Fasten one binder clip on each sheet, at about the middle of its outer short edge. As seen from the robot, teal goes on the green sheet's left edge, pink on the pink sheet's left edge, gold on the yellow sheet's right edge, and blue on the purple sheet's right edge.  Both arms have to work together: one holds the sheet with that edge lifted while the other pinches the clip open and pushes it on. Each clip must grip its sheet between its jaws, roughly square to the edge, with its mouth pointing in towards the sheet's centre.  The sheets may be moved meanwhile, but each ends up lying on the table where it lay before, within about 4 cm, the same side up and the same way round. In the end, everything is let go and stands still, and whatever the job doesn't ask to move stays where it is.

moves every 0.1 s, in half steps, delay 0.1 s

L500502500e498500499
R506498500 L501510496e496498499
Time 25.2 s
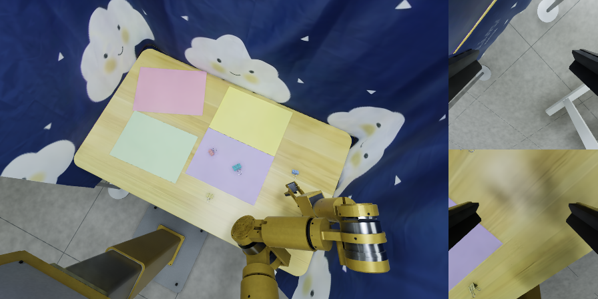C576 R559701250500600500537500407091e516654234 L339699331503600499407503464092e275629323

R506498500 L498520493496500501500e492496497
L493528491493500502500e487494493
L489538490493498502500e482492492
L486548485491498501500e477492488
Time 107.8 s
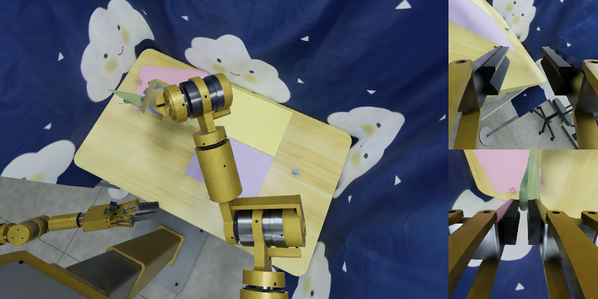C576 R436666333457579543463527411008e509622242 L444703247599503513509414450037e286687215

R472534446480500508500 L527488497415502487500
R470530428476500509500 L528488499416502485500
R466530422477500511500 L522490503438502489500
R466536422477498511500 L515494501458502494500
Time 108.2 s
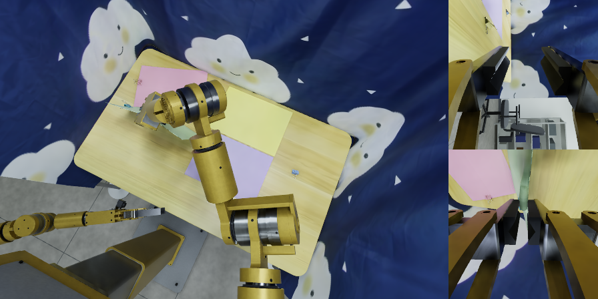C576 R430673319451582530461510408008e508627241 L449701246599500510500400505037e291687213

R468552423478498509500 L506496502480500497500
R468558427480500508500 L503498503e495506515
R472570435485500505500 Le490510522
R477578443488500504500 L500500494
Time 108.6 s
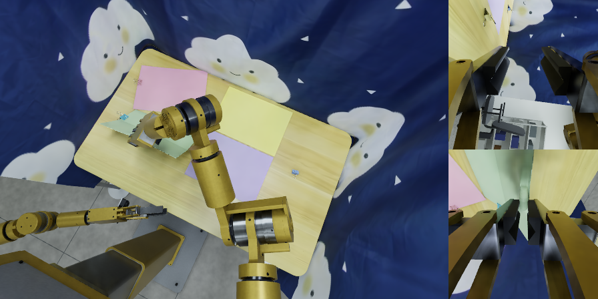C576 R424682306447582519461496408008e508636239 L450700246599500511498401515037e293687213

R480582448490500503500e514562477
R481580451492500504500e513560475
R483576445492500504500
R479570440490500503500
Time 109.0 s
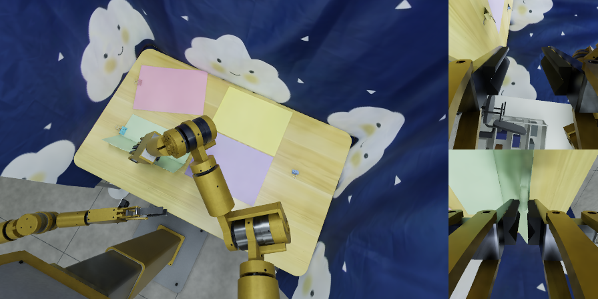C576 R419699294444582514461489409008e510650233 L450700246599500510498401514037e292688215

R477572443491500501500
R479574450493500502500 Le495506515
R488570468 Le495506515
R496564486501500498500
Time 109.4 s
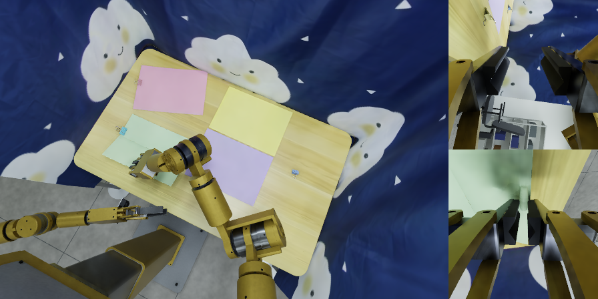C576 R415711285443582510461484409008e510659228 L450700246599500511498401515037e292688215

R504546506505500498500
R509532516
R509518516503500499500
R507508511
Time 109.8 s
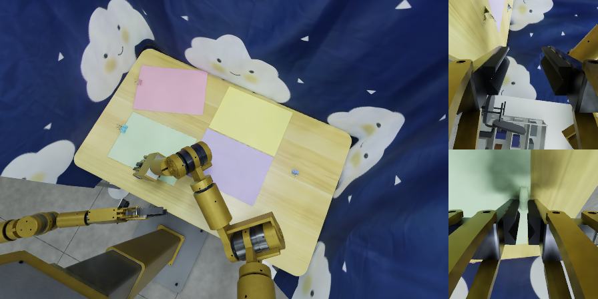C576 R416720287444582512462488408008e511663225 L450700246599500510498401514037e291689216

R502504505
hold
hold
hold
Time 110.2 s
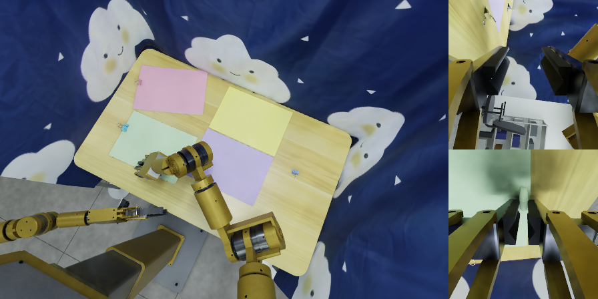C576 R416720287444582513462488408008e511663225 L450700246599500510498401514037e291689216

R500498500500500500516
R500498500500500500516
R500494500500500500512
R500492500
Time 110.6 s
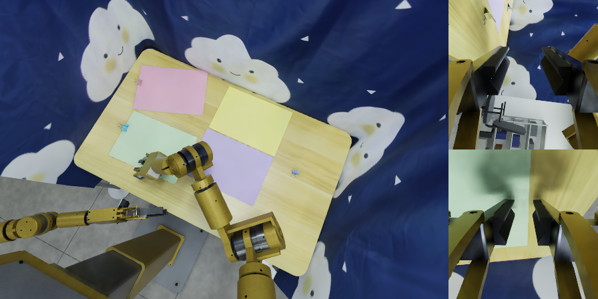C576 R416720287444582513462488408022e511663226 L450700246599500510498401514037e291689216

R502484501
R502476501
R502474501500500500520
R501476503502500501520
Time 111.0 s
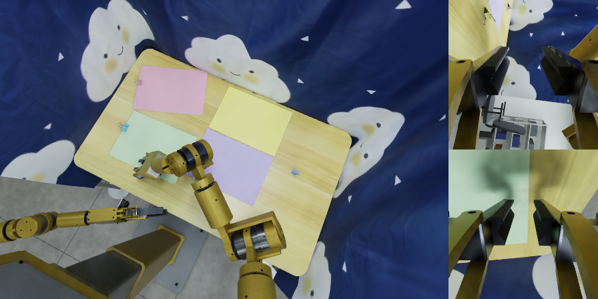C576 R417717287444582512462488408029e511661227 L450700246599500510498401514037e291689216

R504466499503496499513
R511454498501494498500
R537454492506476494500
R562460481510458491500
